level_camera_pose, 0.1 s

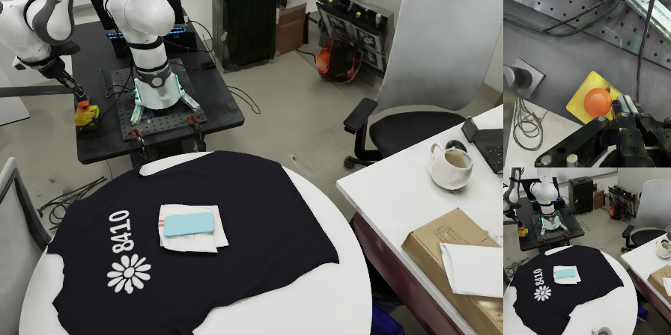R -592 736 1009, 25 94 25, 70 1 -71, 0. Camera 883, -1 74 67, 100 1 0
R352684502525594525570501429000

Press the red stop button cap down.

R351688504524594524570500429000
